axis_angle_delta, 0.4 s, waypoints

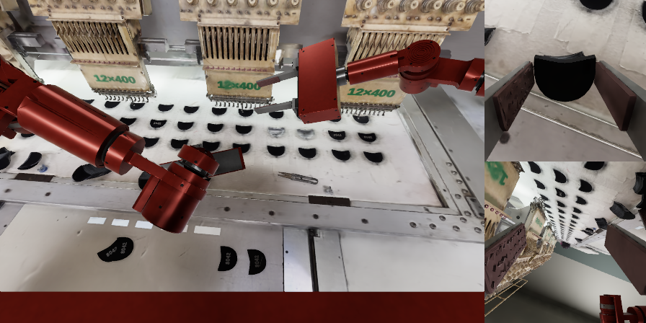R 575 -45 204, 25 86 -45, -93 8 -36, 67. L 457 105 62, 54 16 -82, 28 -96 0, 51. Base. Head 0 52. Camera 113 1 534, 62 0 -78, 0 -100 0

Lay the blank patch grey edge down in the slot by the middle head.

right position: 0.0 0.0 0.0; rotation: 0.04 -0.56 0.83 0.1; gripper: 6.7
left position: -0.1 -0.1 0.3; rotation: -0.55 0.73 0.41 1.5; gripper: 4.8
base: 0.0 0.0 0.0
